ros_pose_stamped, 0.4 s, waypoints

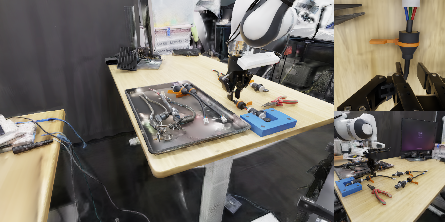R 536 -109 36, 1 -6 -100, 37 93 -5, 29. Camera 206 534 346, 66 -58 -48, -67 -74 -3
pose: {position: {x: 0.5356, y: -0.1089, z: 0.0362}, orientation: {x: 0.186, y: 0.982, z: -0.029, w: 0.010}}
gripper: {position: 0.0290}

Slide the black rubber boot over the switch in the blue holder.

pose: {position: {x: 0.4929, y: -0.0943, z: 0.0238}, orientation: {x: 0.180, y: 0.983, z: -0.038, w: 0.013}}
gripper: {position: 0.0217}
